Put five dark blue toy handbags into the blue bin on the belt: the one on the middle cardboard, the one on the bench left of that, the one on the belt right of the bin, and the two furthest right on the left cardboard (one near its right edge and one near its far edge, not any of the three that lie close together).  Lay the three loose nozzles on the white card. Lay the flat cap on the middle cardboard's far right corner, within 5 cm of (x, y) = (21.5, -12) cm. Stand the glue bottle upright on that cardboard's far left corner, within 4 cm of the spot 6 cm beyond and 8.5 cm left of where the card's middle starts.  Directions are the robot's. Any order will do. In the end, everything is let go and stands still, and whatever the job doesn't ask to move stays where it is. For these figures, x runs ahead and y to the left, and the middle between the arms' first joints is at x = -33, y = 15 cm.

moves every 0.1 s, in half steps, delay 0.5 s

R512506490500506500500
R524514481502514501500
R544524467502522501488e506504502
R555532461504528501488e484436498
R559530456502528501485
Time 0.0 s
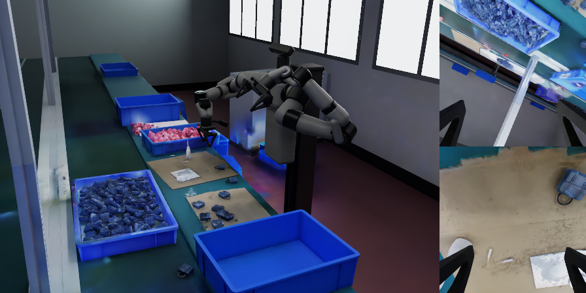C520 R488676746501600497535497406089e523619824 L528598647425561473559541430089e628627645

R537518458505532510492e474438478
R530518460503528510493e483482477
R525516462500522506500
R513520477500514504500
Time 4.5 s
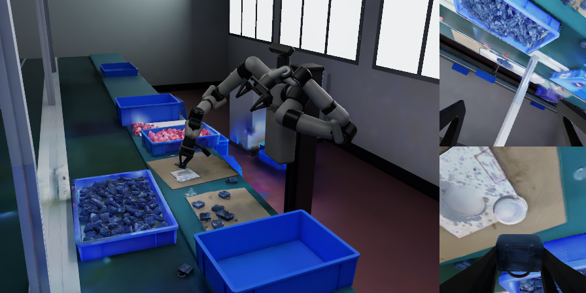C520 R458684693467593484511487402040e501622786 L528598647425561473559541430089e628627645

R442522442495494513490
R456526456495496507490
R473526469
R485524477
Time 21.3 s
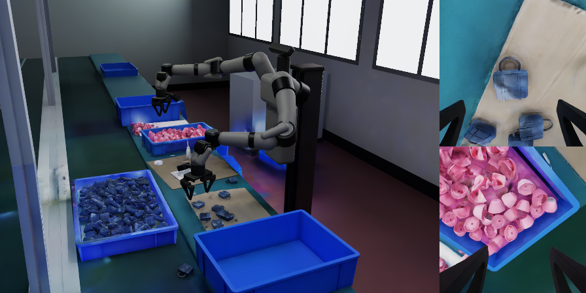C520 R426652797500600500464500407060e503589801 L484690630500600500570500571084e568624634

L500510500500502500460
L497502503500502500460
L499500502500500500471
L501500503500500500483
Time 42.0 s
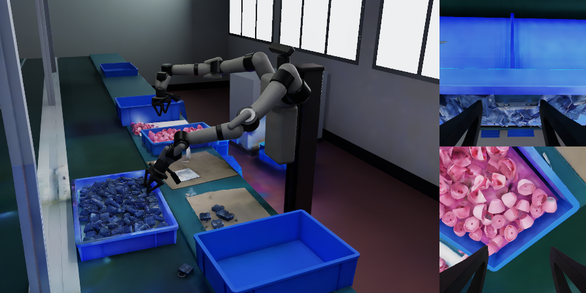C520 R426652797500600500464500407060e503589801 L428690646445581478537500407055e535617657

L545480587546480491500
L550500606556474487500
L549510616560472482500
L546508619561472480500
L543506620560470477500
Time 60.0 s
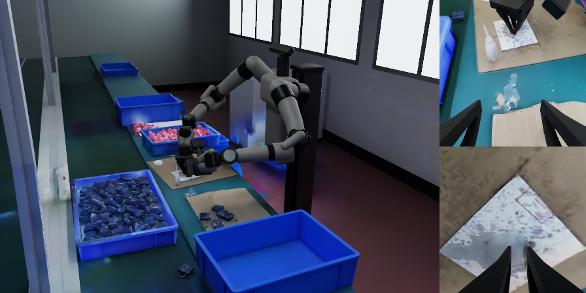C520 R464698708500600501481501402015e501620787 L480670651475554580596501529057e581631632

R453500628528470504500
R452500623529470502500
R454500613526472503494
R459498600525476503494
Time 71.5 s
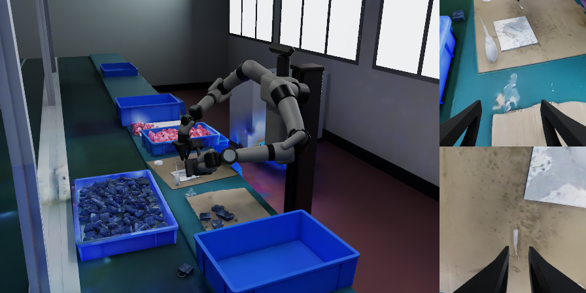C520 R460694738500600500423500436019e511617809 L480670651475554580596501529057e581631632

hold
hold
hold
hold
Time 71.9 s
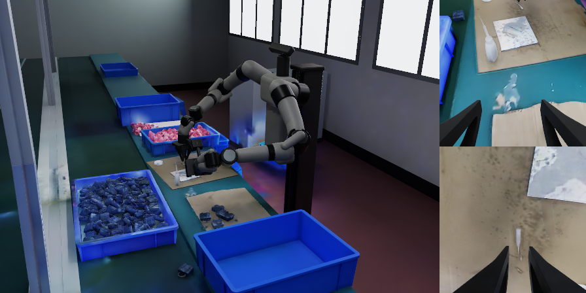C520 R460696740500600500422500437019e511617810 L480670651475554580596501529057e581631632

R500514500500498500500
R502526501
R502530501
R504524495499496502500
R502514494
R504510495
R503508497
R503506497
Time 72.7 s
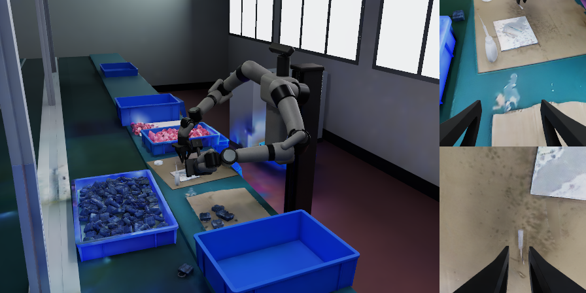C520 R459699741501600500422501438019e511618809 L480670651475554580596501529057e581631632

R503506497500498500490
R503506497500498500490
R503506497500496500486
R504504495502496501492
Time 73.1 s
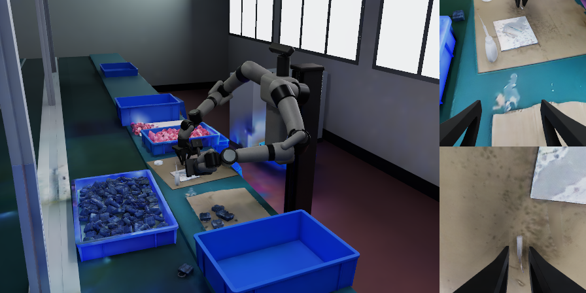C520 R459701741500600500422500438019e511620809 L480670651475554580596501529057e581631632

R502504494
R502504494
R502504494
R503504497
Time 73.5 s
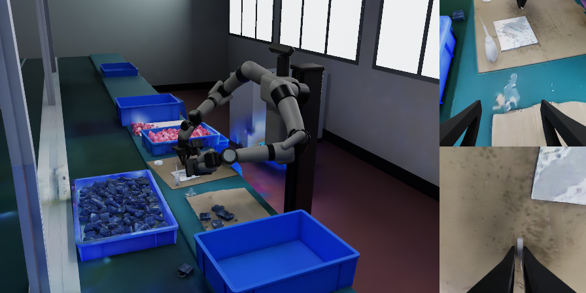C520 R459702741500600500422500437005e511620809 L480670651475554580596501529057e581631632

R505504498
R505504498
R505504498
R503504497
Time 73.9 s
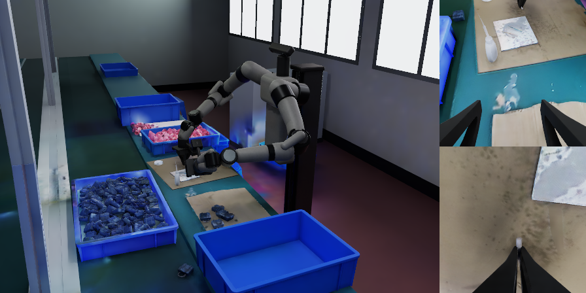C520 R459702741500600500423500437003e511620809 L480670651475554580596501529057e581631632

R503504497
R505504498
R503504499
R505488493
R506470489
R512460473499484497498
R511454459500468500498
R514464445500448500498
R519472430500436500498
R515484435500438500498
R513492443502444501498
R511504453502458501498
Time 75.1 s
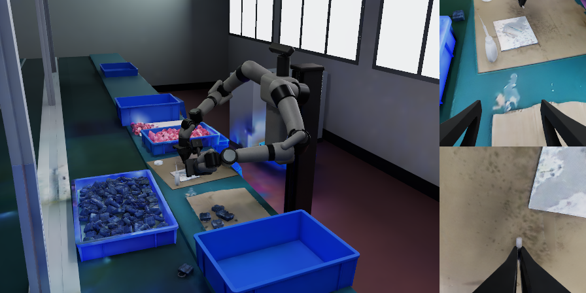C520 R460698738500600500427500431003e510619808 L480670651475554580596501529057e581631632

R510514455501470503498
R506522472501486503498
R504528484
R498520495
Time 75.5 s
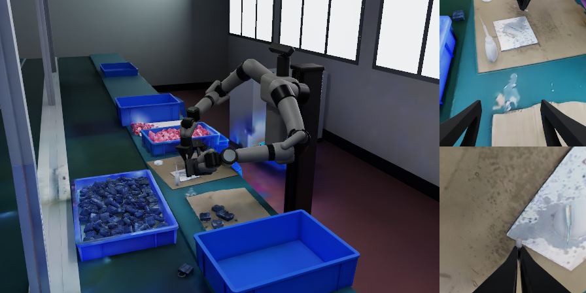C520 R464695725501600499462499408003e507619803 L480670651475554580596501529057e581631632

R503518499e496498492
R503506499e496492494
hold
R496496499
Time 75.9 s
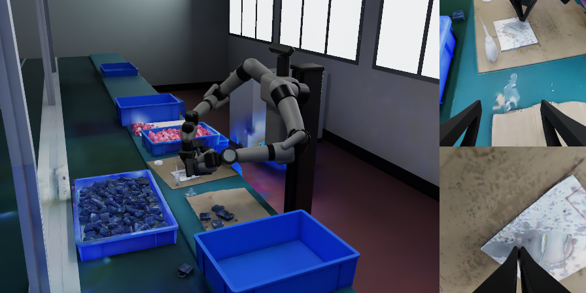C520 R466697718500600500479500402003e505622797 L480670651475554580596501529057e581631632

hold
R498498499500500500514
R498498499500500500513
R500500500500500500510
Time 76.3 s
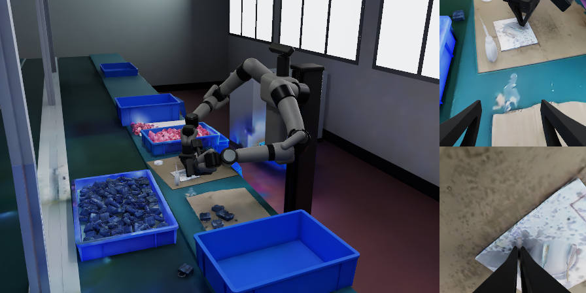C520 R466701717500600500479500402003e505623796 L480670651475554580596501529057e581631632

R499500502
hold
hold
hold
hold
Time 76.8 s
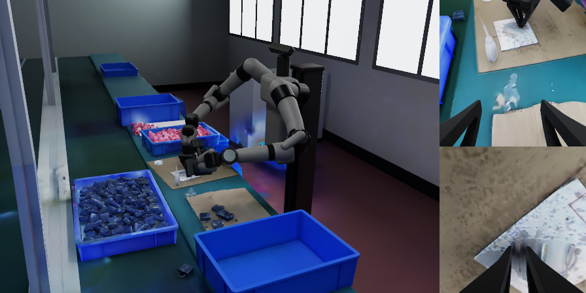C520 R466701717500600500479500402014e505623795 L480670651475554580596501529057e581631632

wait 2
R489484502
R479470505500502500500
R466468505498522506500
R462474505495542509500
R462482505490556509510
R460486504486562508510
R460492504485564507511
R461492503483564506507
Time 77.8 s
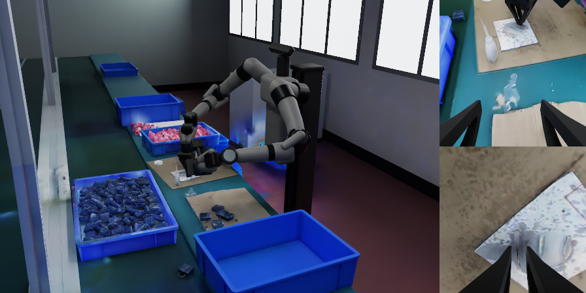C520 R464698717499600499476499403014e505622796 L480670651475554580596501529057e581631632

R460494500482562504510
R460494498480562503507
R459494496479562505510
R461498496478562502507
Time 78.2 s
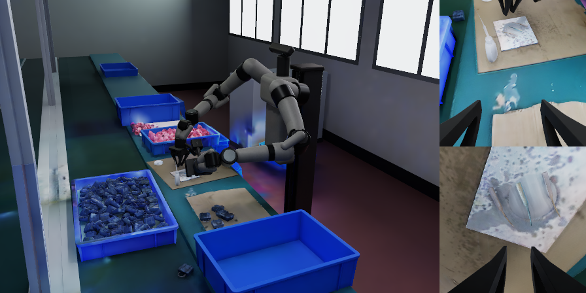C520 R454694720491599495439491421025e505623798 L480670651475554580596501529057e581631632

R461498496474562501509
R458500499474562501506
R460502500475562499510
R461502496474562497507
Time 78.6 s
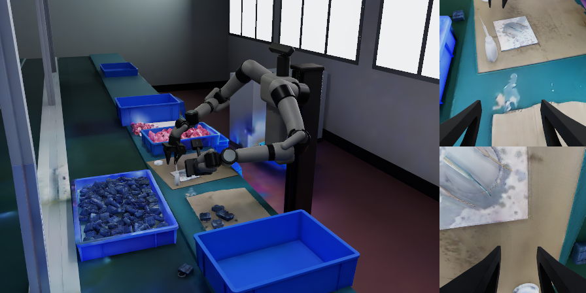C520 R445693722484598490413481454035e507627797 L480670651475554580596501529057e581631632

R461502496470560495510
R461502496467560496507
R463508497468558495507
R465514491467558492500
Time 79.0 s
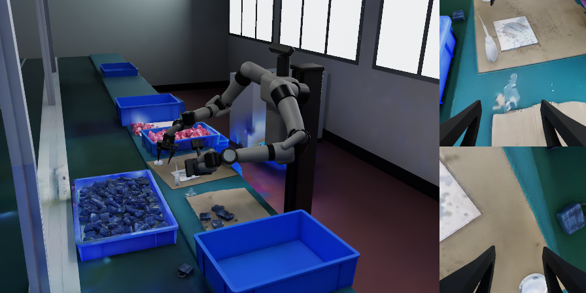C520 R434691723474595483403475506048e508637790 L480670651475554580596501529057e581631632

R467514490469552493500
R473514486470546493500
R480516486474538495500
R484516486476530495500
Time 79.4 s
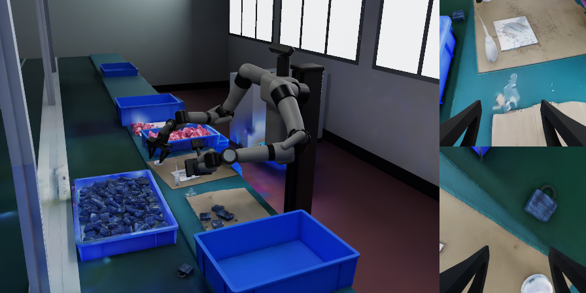C520 R424690725466591477417482552059e511646778 L480670651475554580596501529057e581631632

R487520484484518496500
R487522489492508497500
R493512491
R491494497e500498487
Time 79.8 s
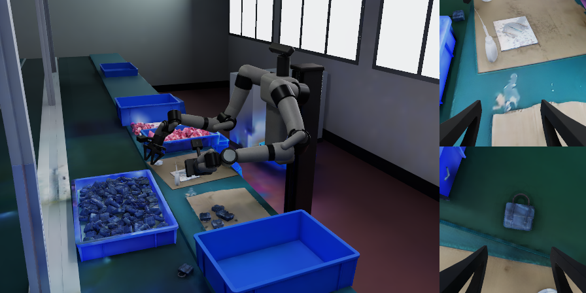C520 R416693726460587473442498581062e513650762 L480670651475554580596501529057e581631632

R492488497e502500490
R495490496
R497494497
R498494499
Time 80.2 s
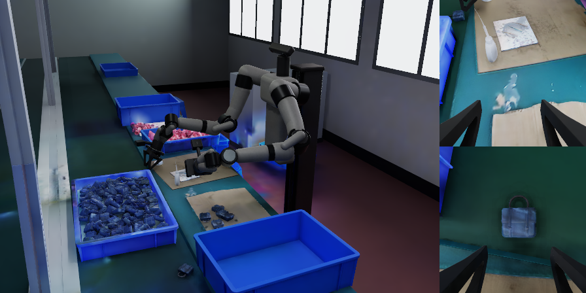C520 R415699725460587470451508587062e514650753 L480670651475554580596501529057e581631632

R498494499
R498496499
hold
hold
